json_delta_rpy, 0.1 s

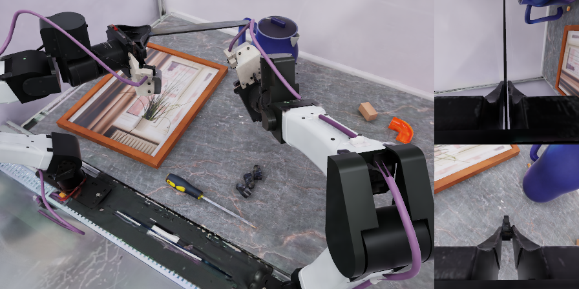R 331 -18 159, 59 63 -51, 80 -52 29, 16. L 262 210 312, 94 -33 -11, -9 9 -99, 5. Camera -205 -227 716, 54 31 -78, 50 -87 0

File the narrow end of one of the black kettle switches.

{"right": {"position": {"x": -2.1, "y": 2.8, "z": -7.3}, "rotation": {"roll": -3.0, "pitch": 2.0, "yaw": 2.0}, "grip": 0.00}, "left": {"grip": 0.00}}
